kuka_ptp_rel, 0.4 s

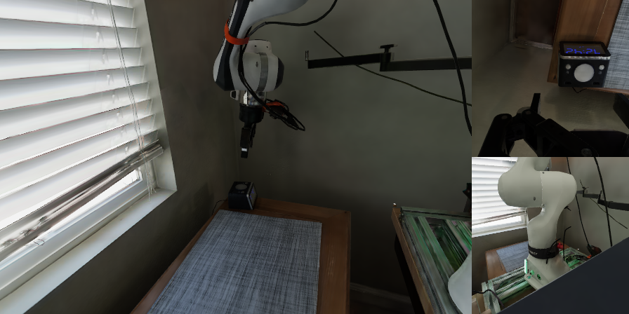R joints -22 35 -21 -108 31 144 -69, 496 -430 180, 15 1 -99, -11 99 0, 87. Camera 255 342 488, 32 -87 -37, -95 -32 -7

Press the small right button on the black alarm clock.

PTP_REL {A1 -0.39, A2 -0.20, A3 0.38, A4 -0.14, A5 -0.15, A6 0.15, A7 0.00}
GRIP(86.7)
